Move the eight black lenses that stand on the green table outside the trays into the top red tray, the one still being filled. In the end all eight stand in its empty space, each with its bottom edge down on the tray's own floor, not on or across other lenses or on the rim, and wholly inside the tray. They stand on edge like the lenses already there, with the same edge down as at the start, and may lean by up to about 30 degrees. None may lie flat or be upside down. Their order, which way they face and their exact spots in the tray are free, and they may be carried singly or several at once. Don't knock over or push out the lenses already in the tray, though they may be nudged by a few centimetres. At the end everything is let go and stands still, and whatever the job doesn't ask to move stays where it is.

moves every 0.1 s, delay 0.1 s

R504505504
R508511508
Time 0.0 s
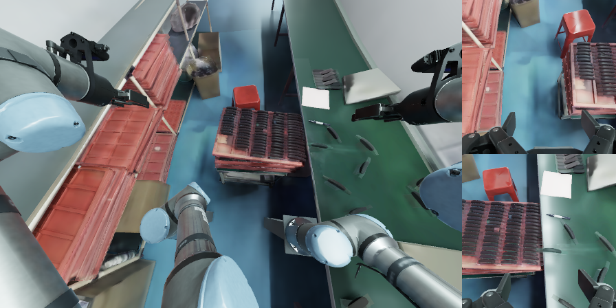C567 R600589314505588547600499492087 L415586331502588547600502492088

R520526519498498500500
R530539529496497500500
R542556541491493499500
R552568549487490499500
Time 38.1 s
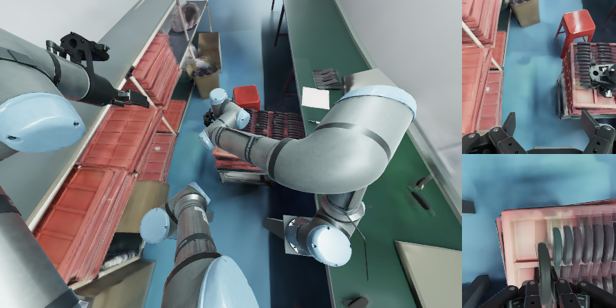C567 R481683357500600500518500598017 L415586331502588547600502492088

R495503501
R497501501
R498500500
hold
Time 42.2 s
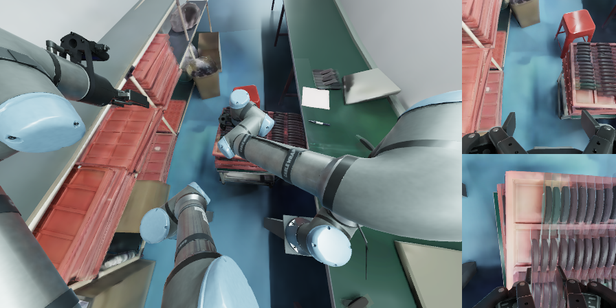C567 R511670348501600509507491599035 L415586331502588547600502492088

R618484460498479500500
R618486460498478499500
R618487460498476499500
R618487460498475499500
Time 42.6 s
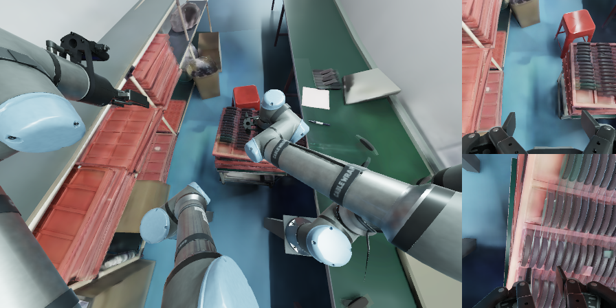C567 R540666340500600507489493599035 L415586331502588547600502492088

R618487460498474499500
R618487460498473499500
R618487460497472499500
R618488459497472499500
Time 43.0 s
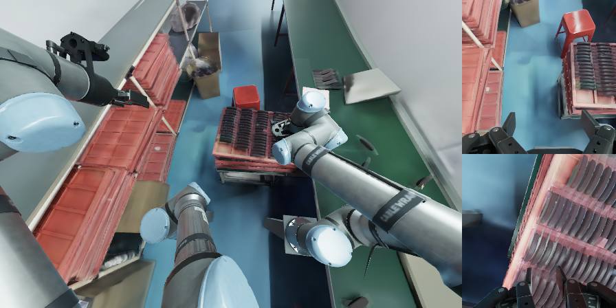C567 R569663331500600506468495595035 L415586331502588547600502492088

R618488459497473499500
R618488459497474499500
R618487459498475499500
R618487459498476499500
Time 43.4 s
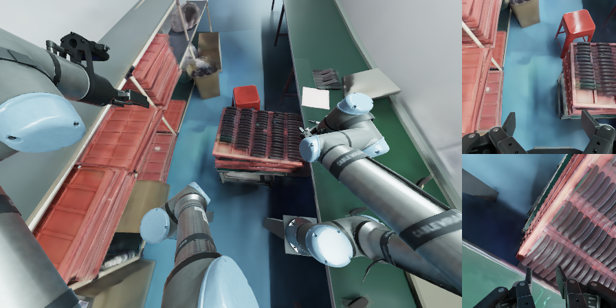C567 R598660322500600503447497585035 L415586331502588547600502492088

R618486460498477500500
R618486460498479500500
R618488460498482500500
R618490460498484500500
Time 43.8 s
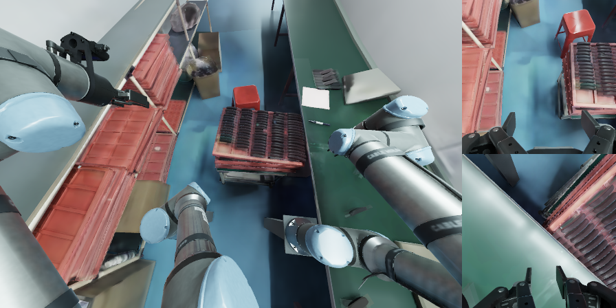C567 R627657313500600501432499574035 L415586331502588547600502492088

R614497462499487500500
R611503463499490500500
R595514468500493500500
R580523473500495499500
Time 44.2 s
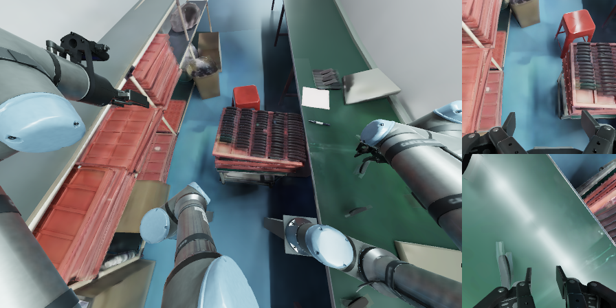C567 R654657305500600500425500566035 L415586331502588547600502492088

R556527481
R536528488
R520521493
R510514496
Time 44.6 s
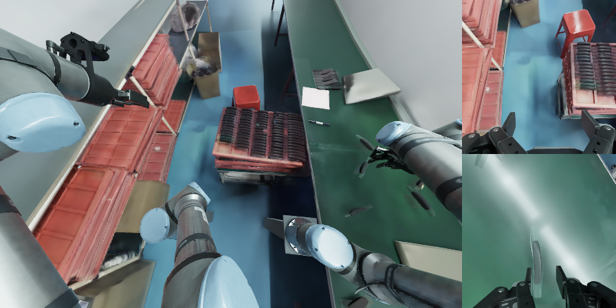C567 R667663301500600501423500564035 L415586331502588547600502492088

R504509497
R502505498
R500502499
hold
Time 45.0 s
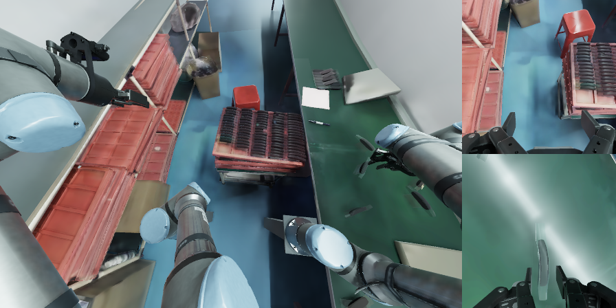C567 R668665300500600500423500564035 L415586331502588547600502492088

hold
hold
hold
hold
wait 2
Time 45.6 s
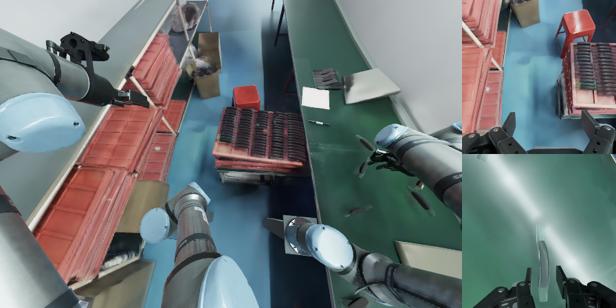C567 R668665300500600500423500564035 L415586331502588547600502492088

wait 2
R502505503
R503510506
R504523507
R504536508
R503539506
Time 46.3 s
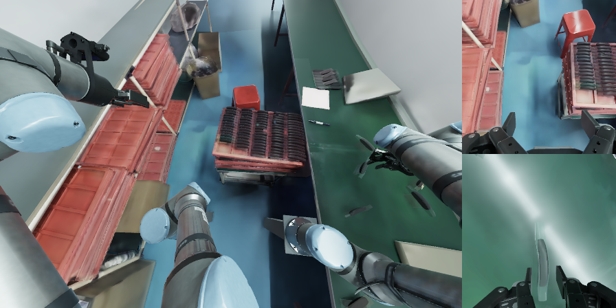C567 R669668302501600501423500564035 L415586331502588547600502492088

R501539503
R500529501
R500519500
R499512499
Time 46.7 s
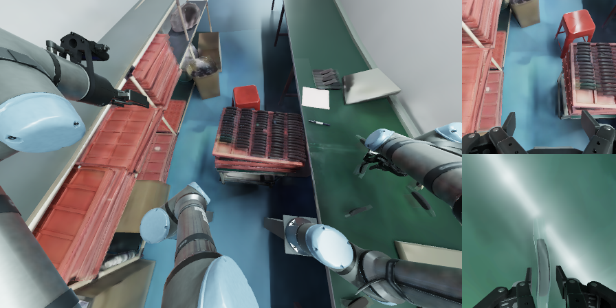C567 R669676303501600501423500564035 L415586331502588547600502492088

R499507499
R499505499499501501464
R499504499499501501464
R500503499500501501464
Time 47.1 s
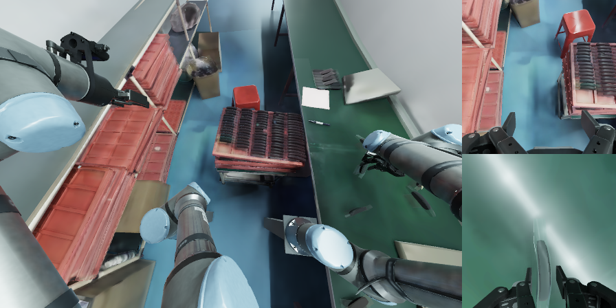C567 R669677303500600500424500564035 L415586331502588547600502492088

hold
R500500499500500500476
R501500499500500500483
R500499499500500500483
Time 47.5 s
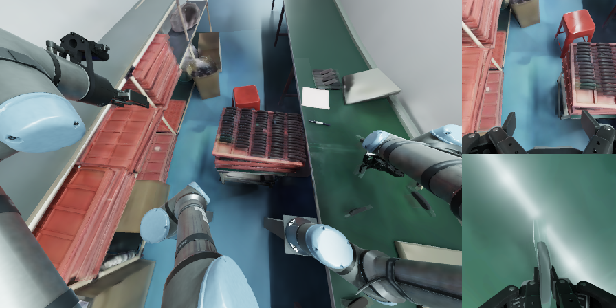C567 R669677303500600500424500565017 L415586331502588547600502492088

R500492499500500500483
R500485499
R500464499
R501445501
R489427504
R477414507
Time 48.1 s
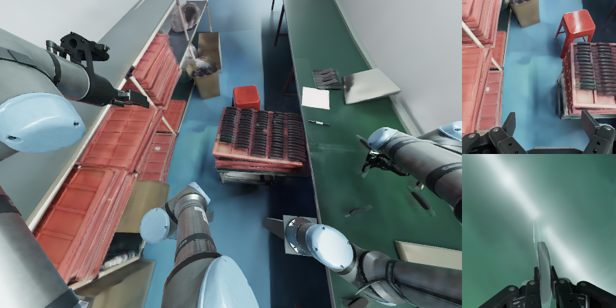C567 R669669302499600500424500565017 L415586331502588547600502492088

R450426514500502499490
R426442520500503499490
R408466525500506499490
R396486527500509499490
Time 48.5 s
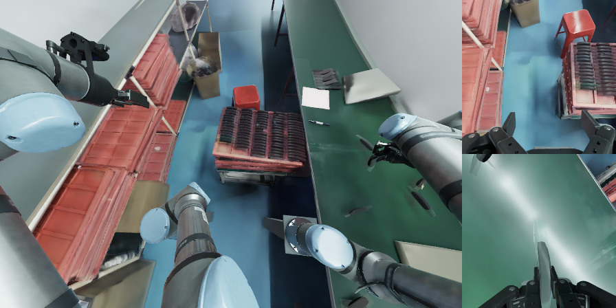C567 R656652306500600500425500566017 L415586331502588547600502492088

R390500528500512500490
R388509529500515500490
R387513529500518500490
R386515529501520500490
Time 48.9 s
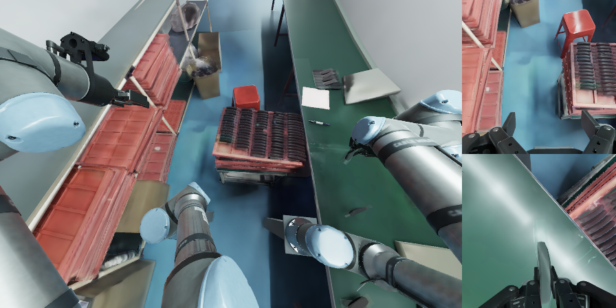C567 R630653313500600500433500574017 L415586331502588547600502492088

R386516529501522500490
R385516529501523500490
R385516529501524500490
R385516529500525500490
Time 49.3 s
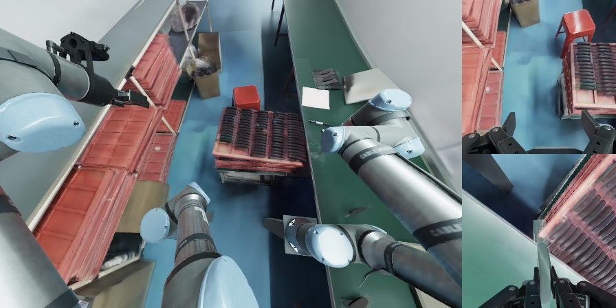C567 R602657321500600500448500585017 L415586331502588547600502492088

R385517529500526500490
R385518529500527500490
R385517530500527500490
R384516531501527500490
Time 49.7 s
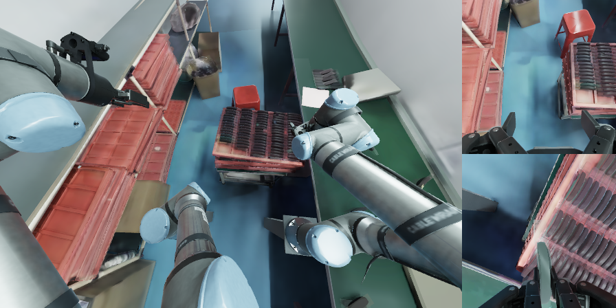C567 R575661328500600500468500595017 L415586331502588547600502492088

R384516531501527500490
R384516531501526500490
R384517530500525500490
R384517530500523500490
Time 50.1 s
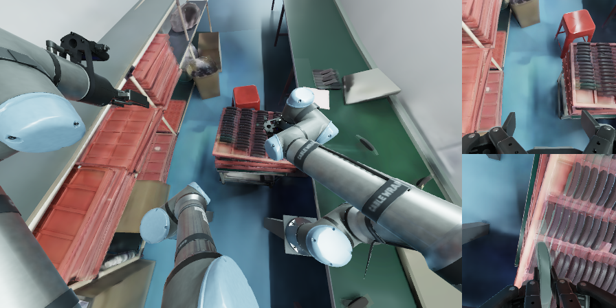C567 R547665335500600500490500599017 L415586331502588547600502492088

R384517530500521500490
R384517530500519500490
R384518530501517500490
R384519530501515500490
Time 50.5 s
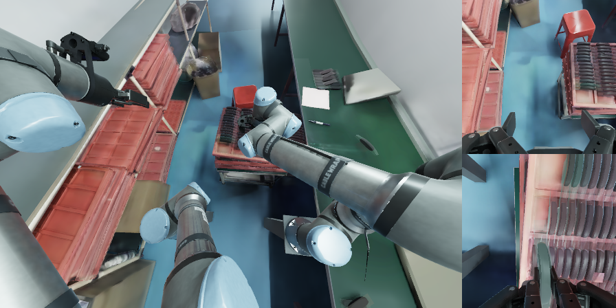C567 R520670342500600500508500600017 L415586331502588547600502492088

R389522529501511500490
R395524528501508500490
R410527524500505500490
R423528520500503500490
